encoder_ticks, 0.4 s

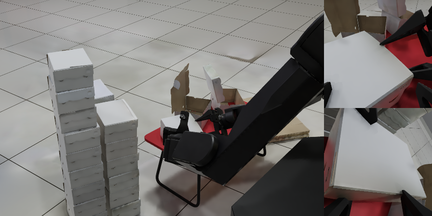R joints -26 15 69 -68 9 -15 15, 477 14 65, 80 46 -39, 58 -43 69, 56. L joints 29 -27 -50 55 21 -38 19, 471 94 81, 42 -87 -27, -90 -44 -1, 98. Camera -272 1057 871, 58 -65 -49, -75 -66 -1
1747,2216,2834,1277,2150,1879,2223,56,2382,1741,1476,2678,2283,1614,2262,98

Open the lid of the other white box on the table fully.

1746,2258,2834,1269,2107,1939,2114,51,2382,1734,1474,2678,2291,1598,2247,97
